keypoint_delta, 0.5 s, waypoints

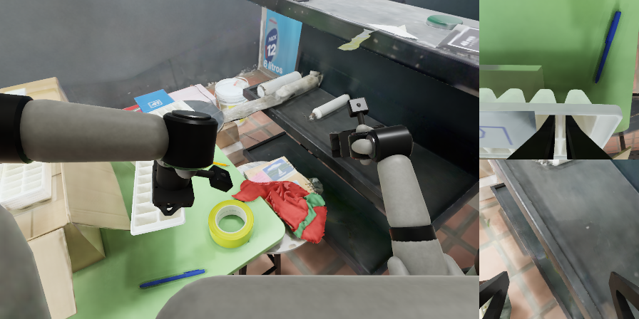R 318 460 512, 14 65 75, 98 -21 0, 89. L -146 412 257, -29 95 -11, 26 -3 -97, 9. Base. Camera 561, -1 72 69, 100 1 0

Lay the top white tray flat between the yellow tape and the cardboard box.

R500500500500500500500501500 L507585491497500510502499492 B500500499
